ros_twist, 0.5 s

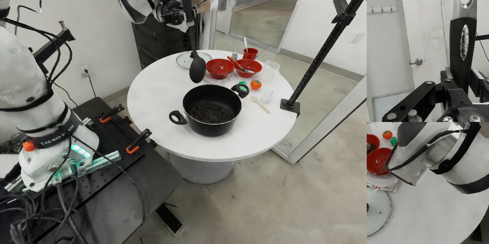R 462 -86 401, -39 -90 19, -92 37 -13, 26. Camera 62 -463 550, 45 48 -76, 70 -71 -4

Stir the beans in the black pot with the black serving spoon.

twist: {linear: {x: 0.037, y: 0.069, z: -0.103}, angular: {x: 0.54, y: -0.27, z: -0.03}}
gripper: {position: 0.000}
